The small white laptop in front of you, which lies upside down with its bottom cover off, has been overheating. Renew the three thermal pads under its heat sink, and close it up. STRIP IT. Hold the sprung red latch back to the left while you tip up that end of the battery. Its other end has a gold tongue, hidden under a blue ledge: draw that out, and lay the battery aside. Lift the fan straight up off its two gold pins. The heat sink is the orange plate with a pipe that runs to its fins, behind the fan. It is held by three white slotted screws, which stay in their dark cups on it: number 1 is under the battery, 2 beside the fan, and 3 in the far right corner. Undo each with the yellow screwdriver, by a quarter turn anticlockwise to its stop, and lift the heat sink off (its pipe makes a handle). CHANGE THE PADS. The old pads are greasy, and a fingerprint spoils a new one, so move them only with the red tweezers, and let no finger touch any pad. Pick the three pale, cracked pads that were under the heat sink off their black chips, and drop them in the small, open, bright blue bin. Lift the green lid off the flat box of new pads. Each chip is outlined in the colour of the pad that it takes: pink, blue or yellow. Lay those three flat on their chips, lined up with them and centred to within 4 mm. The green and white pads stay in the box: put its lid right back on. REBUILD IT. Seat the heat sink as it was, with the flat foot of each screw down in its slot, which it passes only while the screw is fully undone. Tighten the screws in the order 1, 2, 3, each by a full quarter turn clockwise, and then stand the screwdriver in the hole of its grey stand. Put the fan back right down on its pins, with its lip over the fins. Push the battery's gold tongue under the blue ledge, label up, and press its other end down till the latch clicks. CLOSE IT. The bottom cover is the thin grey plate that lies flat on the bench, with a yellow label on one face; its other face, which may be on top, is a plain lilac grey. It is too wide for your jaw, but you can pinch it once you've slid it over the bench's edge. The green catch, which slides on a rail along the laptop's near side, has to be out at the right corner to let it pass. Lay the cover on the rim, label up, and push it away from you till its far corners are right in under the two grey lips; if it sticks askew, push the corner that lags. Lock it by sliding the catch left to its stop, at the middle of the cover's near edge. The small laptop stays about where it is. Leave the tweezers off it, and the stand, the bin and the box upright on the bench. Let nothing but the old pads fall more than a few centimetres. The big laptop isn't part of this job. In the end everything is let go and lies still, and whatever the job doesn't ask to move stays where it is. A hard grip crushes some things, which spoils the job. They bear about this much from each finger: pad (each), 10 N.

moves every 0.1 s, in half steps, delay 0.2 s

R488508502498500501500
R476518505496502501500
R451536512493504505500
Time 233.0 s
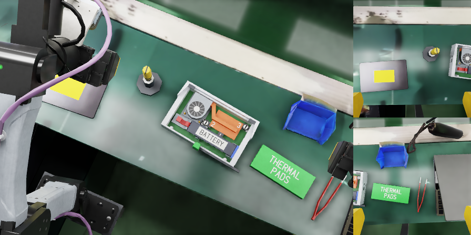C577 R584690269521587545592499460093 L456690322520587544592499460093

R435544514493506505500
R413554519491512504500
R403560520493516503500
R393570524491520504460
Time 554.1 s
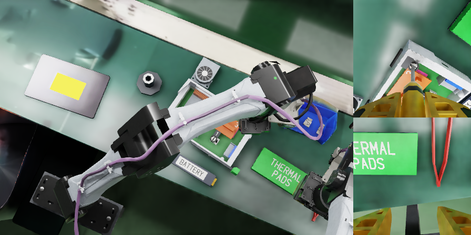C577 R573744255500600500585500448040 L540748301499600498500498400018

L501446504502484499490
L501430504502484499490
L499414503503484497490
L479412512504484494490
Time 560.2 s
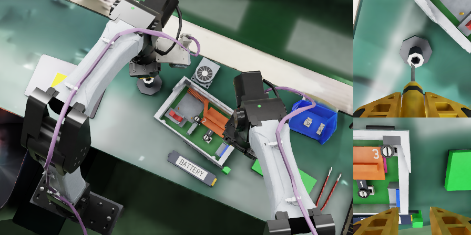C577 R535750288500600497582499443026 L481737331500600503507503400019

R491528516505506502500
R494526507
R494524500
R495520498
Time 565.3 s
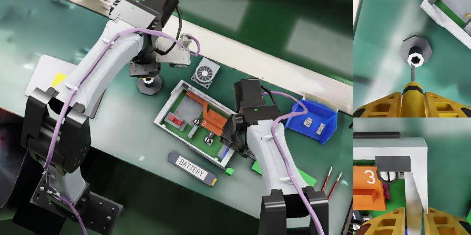C577 R534762290494600500584505447013 L481737331500600503506503400019

R534500500502496489500
R534500500502498489500
R534500500502498489500
R534500500502498489500
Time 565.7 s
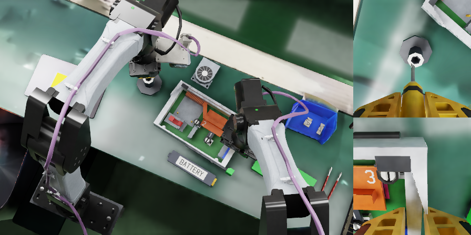C577 R535762290493600500585506448014 L481737331500600503506503400019

R534500500502498489500
R534500500502498489500
R534500500502498489500
R534500500502498489500
R534500500502498489500
R534500500502498489500
R539498500502498489500
R545498500502498489500
R549498500502498489500
R552498501501498487500
R556496502501500485500
R559496503502502484500
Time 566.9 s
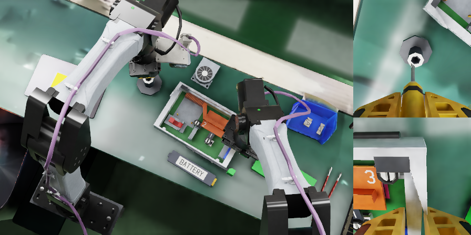C577 R535762290492600500586507449014 L481737331500600503506503400019

R562496504502502484500
R562494506502504482500
R560494507504506481500
R558494506503508480500
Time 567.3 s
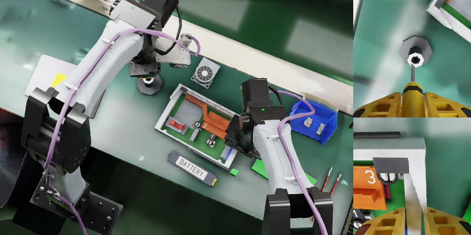C577 R536762290489599500588509453014 L481737331500600503506503400019

R556494506503510480500
R556494506503510480500
R556494506503510480500
R556494506503510480500
R556494506503510480500
R556494506503510480500
R556494506503510480500
R556494506503510480500
R556494506503510480500
R556494506503510480500
R556494506503510480500
R500500500500500500500
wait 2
R504500500
R509500501500504500500
R514500503500508500500
R519500504500512500500
R524500506500516500500
R528500506500518500500
R535500508499522498500
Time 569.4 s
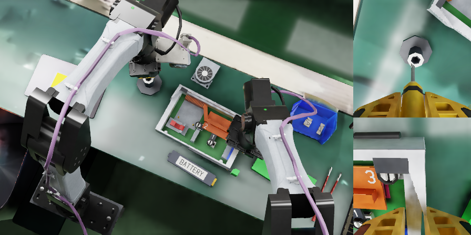C577 R536762290489599500588510453014 L481737331500600503506503400019

R537500507500524496500
R542500509500526494500
R542500509499524492500
R540500508501524491500
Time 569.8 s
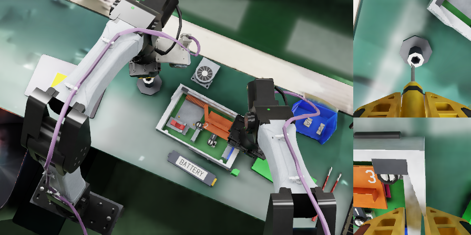C577 R537762290486599500587512452014 L481737331500600503506503400019

R540500508500522489500
R540500508500522489500
R540500508500522489500
R540500508500522489500
R540500508500522489500
R539500506500522489500
R539500506500522489500
R539500506500522489500
R539500506500522489500
R539500506500522489500
R539500506500522489500
R530500506499516492500
R521500505500512494500
R514500503500506496500
R505500502502502499500
R505500502
R507500502
R507500502499502498514
R507500502499502498510
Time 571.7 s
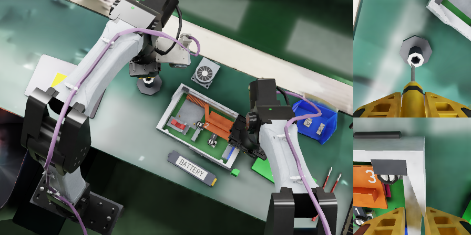C577 R537762290485599500586513451014 L481737331500600503506503400019

R505500502499502498506
hold
hold
hold
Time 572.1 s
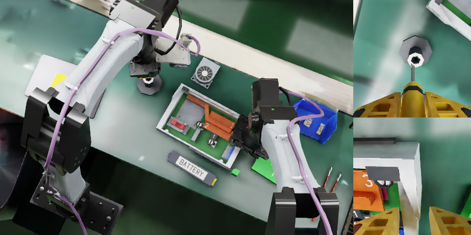C577 R538762290485599500586513451024 L481737331500600503506503400019

hold
R496486501
R499476503
R499462503
R499450503
R497426503503496501500
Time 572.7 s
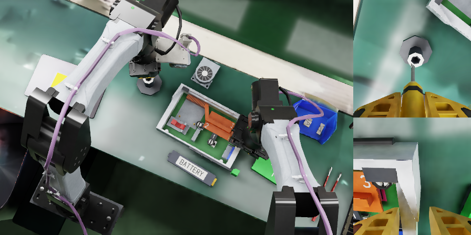C577 R538762290485599500586512451024 L481737331500600503506503400019

R494408502504488500500
R486412508508460499500
R476420511512434498500
R467442515513410495500
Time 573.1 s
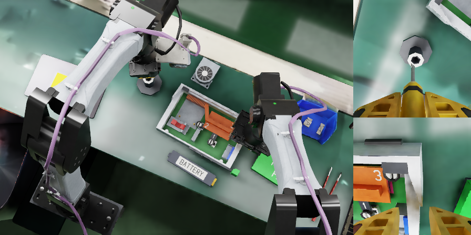C577 R538756292486599499588513454024 L481737331500600503506503400019

R463458514513396495500
R465470516512390493500
R466482517512386493500
R467490519510386492500
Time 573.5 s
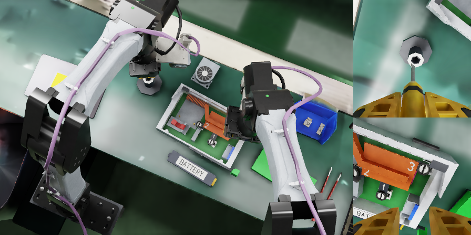C577 R533749296488599502599512498024 L481737331500600503506503400019

R467490521510384492500
R468488523510388492500
R470486522512394493500
R472492517510404494500
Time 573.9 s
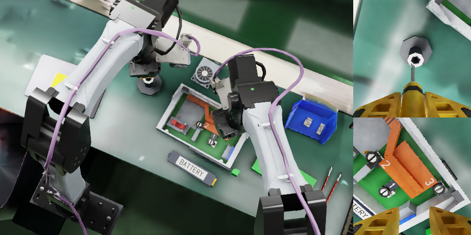C577 R528750300491600502586507550024 L481737331500600503506503400019

R474500516509414495500
R480512514507438497500
R484520515506458500500
R489518515507476502500
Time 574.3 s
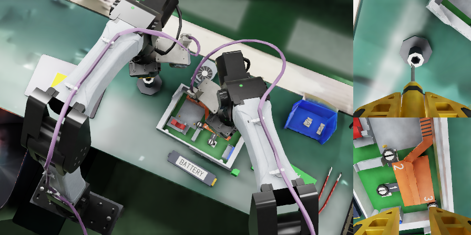C577 R525751301493600501559503581024 L481737331500600503507503400019

R491520510505484502500
R491516504503490501500
R494512500501494502500
R493508498
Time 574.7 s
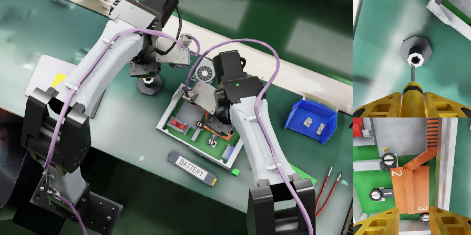C577 R525753303493600504552500586024 L481737331500600503507502400019

R493506498
R492506497
R492506497
R492506497
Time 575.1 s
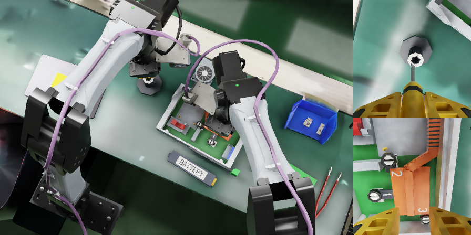C577 R525754303493600504551500586024 L481737331500600503507502400019

R495504498
R496500500
hold
hold
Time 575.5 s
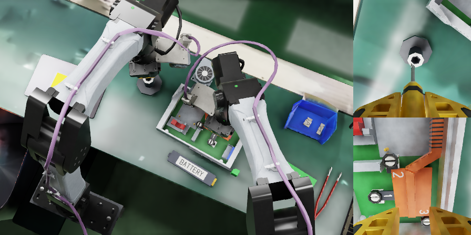C577 R524754303493600504550500587024 L481737331500600503507502400019

hold
R496512500
R492524501
R489530500499498503500
R490530502
R493520505
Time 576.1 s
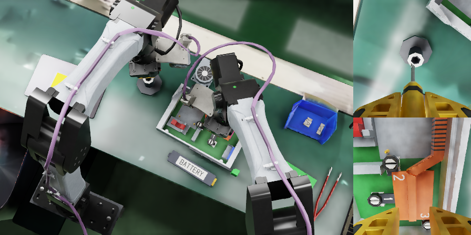C577 R524757302493600503549501587024 L481737331500600503507502400019

R496514506
R495512504
R494514502
R496514501
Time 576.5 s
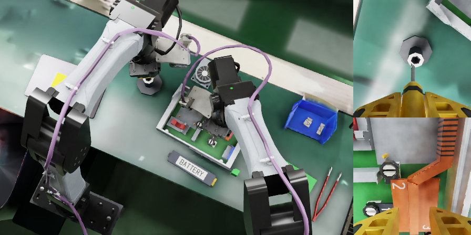C577 R523760303493600503549501587024 L481737331500600503507502400019

R496514501
R496510501
R496504501
R496502501
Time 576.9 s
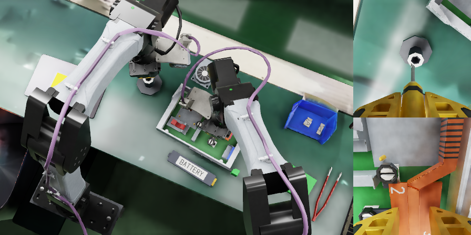C577 R523762303493600503549501587024 L481737331500600503507502400019

hold
hold
R497500499
R497500499
R497500497
R497500497
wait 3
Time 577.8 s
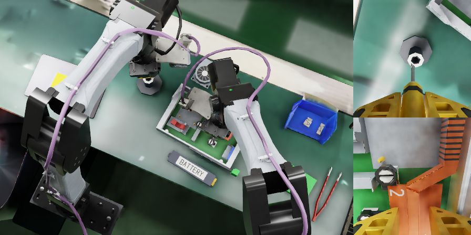C577 R523763303493600503549501587024 L481737331500600503507502400019

hold
hold
R501500502500500500482
R501500502500500500482
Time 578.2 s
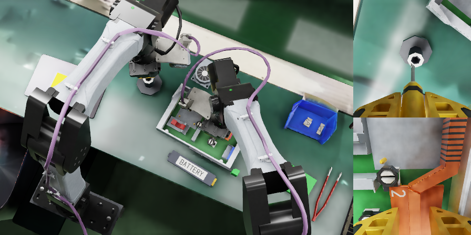C577 R523763303492600503549501587024 L481737331500600503507502400019

R501500502500500500492
hold
hold
hold
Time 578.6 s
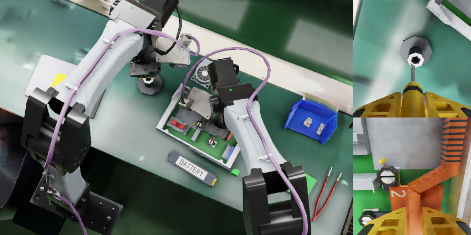C577 R523763303492600503549501587010 L481737331500600503507502400019

R499500503500500500504
hold
hold
hold
R501500502
R503500501
R504500500
R504500500
R506500500
R506500500
R506500498
R504500499
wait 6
R503500497
hold
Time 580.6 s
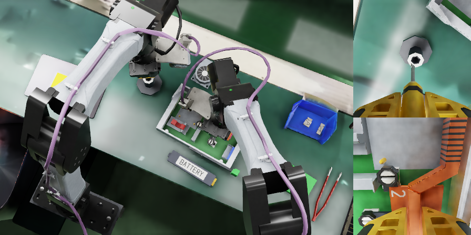C577 R523763303492600503548501587010 L481737331500600503507502400019

hold
hold
hold
R505500496
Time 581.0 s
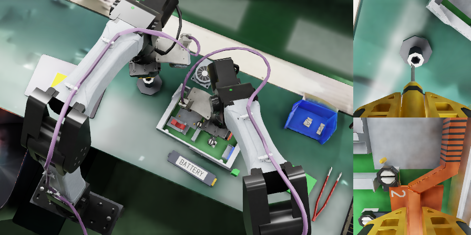C577 R523763303492600503548501588010 L481737331500600503507502400019

R507500495
R508500493
R510500492
R510500494
R509500495
R509500495
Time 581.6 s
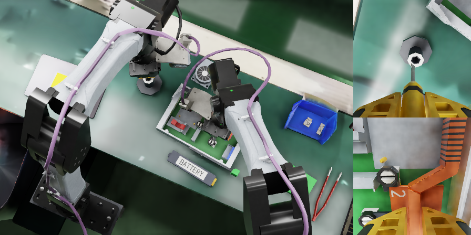C577 R523763303492600504547501588010 L481737331500600503507502400019

R509500495
R509500495
R509500495
R509500495
R509500495
R509500495
R509500495
R509500495
R509500495
R509500495
R510500494
R512500491499504496500
R513500491499506496500
R515500490499506496500
R515500490499506496500
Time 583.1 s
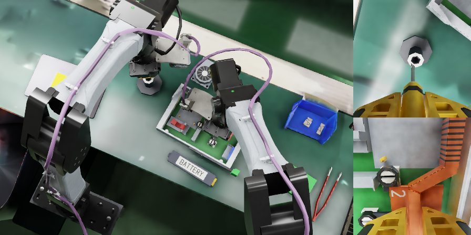C577 R523763303491599504547500588010 L481737331500600503507502400019

R515500490497506497500
R513500491496506495500
R512500491496506495500
R512500491496506495500
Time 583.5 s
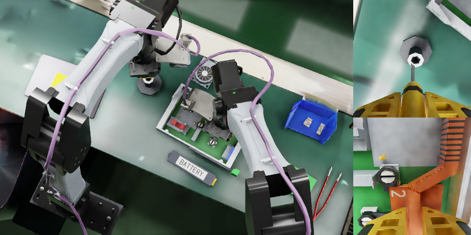C577 R523763303490599505548500588010 L481737331500600503507502400019

R512500491496504495500
R512500491496504495500
R512500491496504495500
R510500492497504497500
R508500493
R506500493
R503500492
R504500494
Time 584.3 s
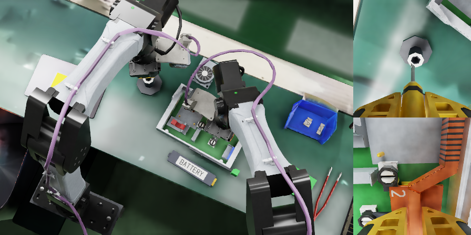C577 R524763302490599505549501587010 L481737331500600503507502400019

R504500494
R502500495
R502500495
R502500495
R502500495
R502500495
R502500495
R502500495
R501500497
R500500500
R500500500499500496515
R500500500499500496515
R497500503500498500510
R489500517506496504500
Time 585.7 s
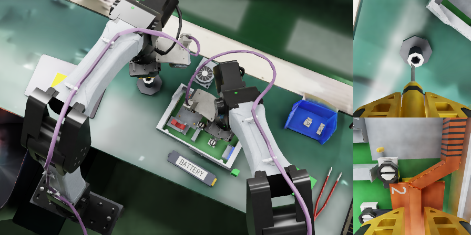C577 R526763300493600502551502586023 L481737331500600503507502400019

R484500519507496506500
R485500521507496508500
R485488521507496508500
R485476521507496508500
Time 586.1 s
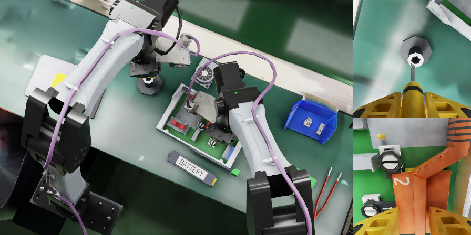C577 R526763299495600501552502586023 L481737331500600503507502400019

R486462520507496506500
R487446522508496505500
R488420524511496506500
R487400522511498506500
R508400503511516506516
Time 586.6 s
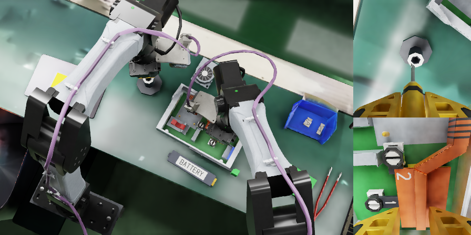C577 R527761299495600498552504586023 L481737331500600503507502400019

R526406484512534504516
R556426451510562503509
R579450427507584502500
R589470410503598501500 L499508498498500501490
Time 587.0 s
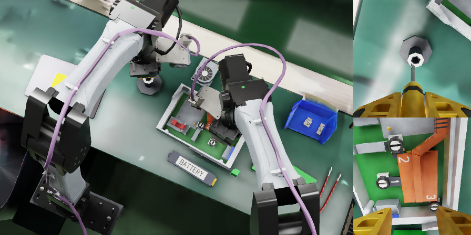C577 R530749296495600500562503578039 L481737331500600503507502400019

R593476413504604500500 L499518498494500502490
R588476423507602497500 L499526498493500503490
R584476429507598497500 L499532498491500504490
R576478436507590497500 L499534498490500506490
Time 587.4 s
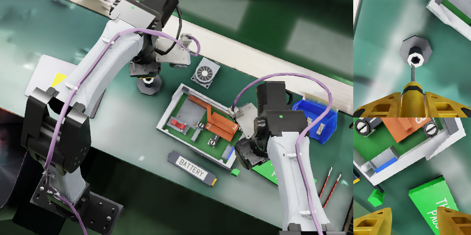C577 R545748281496600497590505543039 L481737331500600502507502400019

R571482440507584497500 L499534498490500506490
R563484446507574495500 L499526498493500503490
R558484450507566495500 L499516498
R551484459507558495500 L499508498
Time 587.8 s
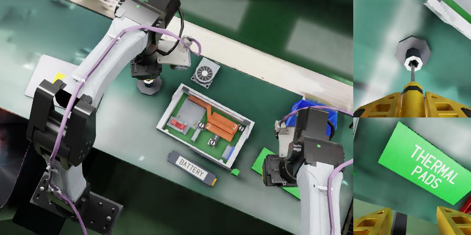C577 R560746266497600497600503492039 L481742331497600497507497400019

R546486465507550495500 L499506498
R537486473507542495500 L499506498
R531488480509534495500 L499506498
R523488487509526495500 L499506498
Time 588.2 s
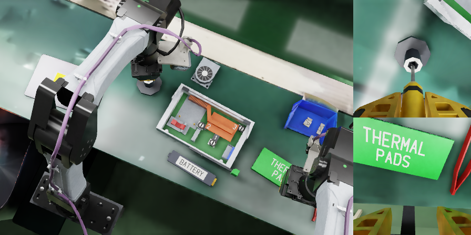C577 R568746258497600496593501463039 L481742331497600497507497400019

R519488493509520495500 L499506498
R513488499509512496500 L501506497
R508488505509506496500 L499506498
R505488507511502496500 L499504498
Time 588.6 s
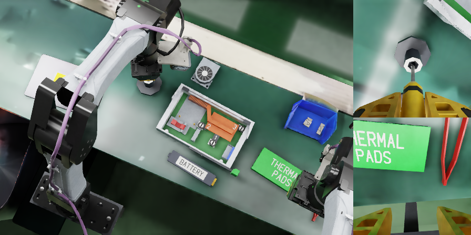C577 R570746256497600496588500453039 L481742331497600497507497400019

R502488510511500496500 L499504498
R502488510511500496500
R502490512511500496500
R502492510509500496500
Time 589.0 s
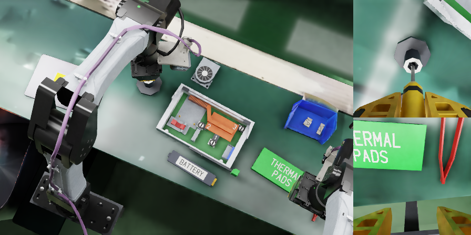C577 R571745255498600496588500452039 L481743331497600497507497400019

R502496510507500497500
R502498510
R502500510
R502500510
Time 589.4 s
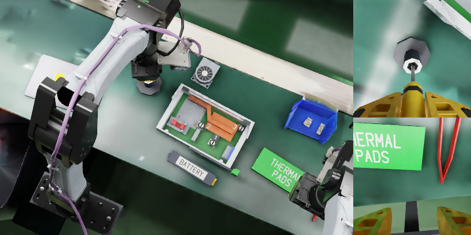C577 R571744255499600498588500452039 L481743331497600496507497400019

R502500510
R503500507
R502500506
hold
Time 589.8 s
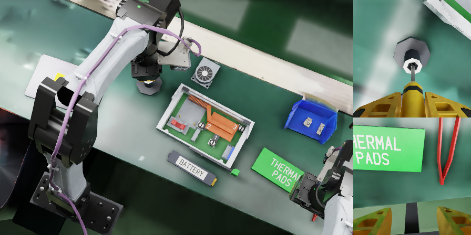C577 R571744256500600499587500451039 L481743331497600496507497400019

hold
hold
hold
L500506500
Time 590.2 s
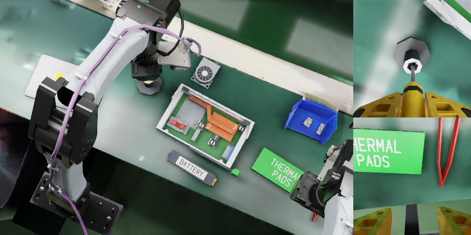C577 R572744256500600500587500451039 L481743331497600496507496400019

L502510499
L503514501
L503516501
L503516503
L503516503
L504516505
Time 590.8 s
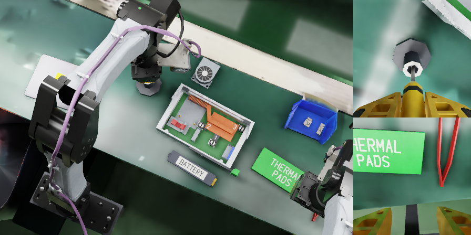C577 R572744256500600500587500451039 L481746330497600495507496400019

L504516505
L504514505
L504514505
L505508507
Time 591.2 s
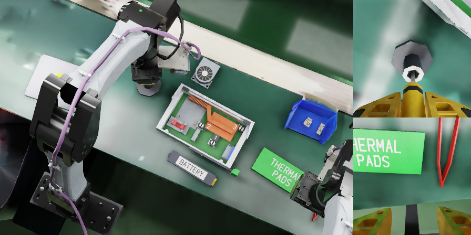C577 R572744256500600500587500451039 L481748330497600495507495400019

L507504506
L507500506
L507500506
L504498505
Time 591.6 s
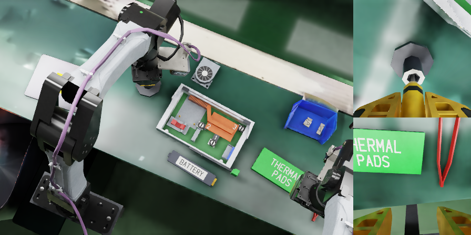C577 R572744256500600500587500451039 L481750330496600495507495400019

L505498507
L504498505
L504498505
L503498503
L503498503
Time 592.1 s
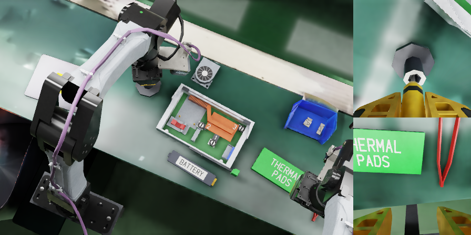C577 R572744256500600500587500451039 L481750331497600496507496400019

L503498503
L503498503
L501498504
L501498504
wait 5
L500500500
L499502498
L499502498500500500537
L499502498500500500537
L498502494498500501524
L497502493
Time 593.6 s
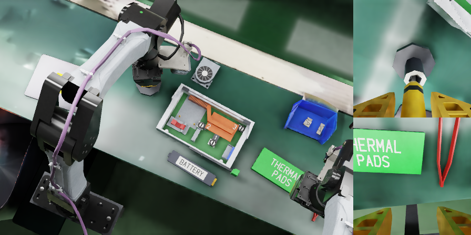C577 R572744256500600500587500451039 L481750331498600497507497400054

L496502491
L495502491
L495488491
L495474493
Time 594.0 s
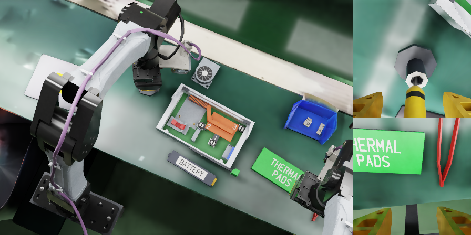C577 R572744256500600500587500451039 L481750332498600497507497400054

L497452493
L499432496
L499420498
L496420495
